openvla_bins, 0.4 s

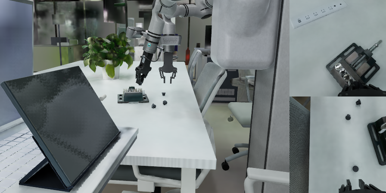R 111 -78 1326, -2 99 12, -99 -3 12, 26. L -20 -70 1184, -28 87 40, 57 -19 80, 17. Camera 283, 0 -98 -22

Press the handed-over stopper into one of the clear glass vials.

126 132 135 146 128 127 103 128 128 128 128 129 128 44
